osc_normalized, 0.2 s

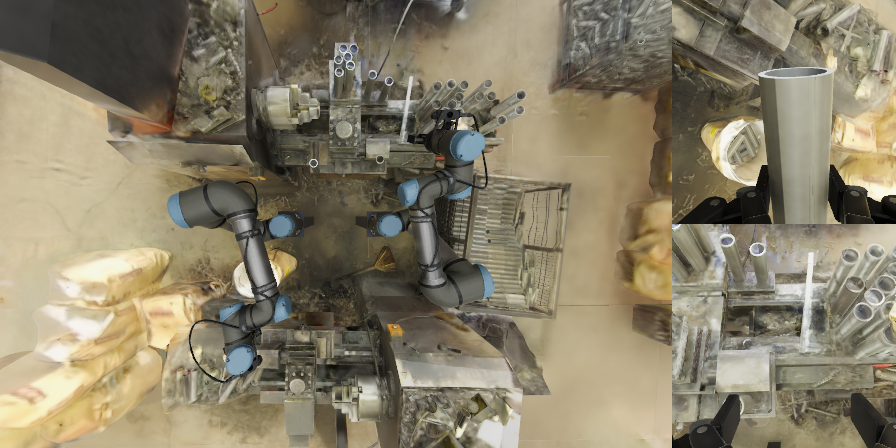R 372 -351 1329, 46 -3 -89, -2 -100 2, 87. L -474 402 1301, -36 38 -85, -28 83 49, 46. Camera 51 10 2105, -4 -1 -100, 0 -100 1

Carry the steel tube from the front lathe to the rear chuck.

[0.000, 0.000, 0.000, 0.000, 0.000, 0.000, -0.99, -0.294, -0.260, 0.019, 0.081, -0.002, 0.237, 0.86]
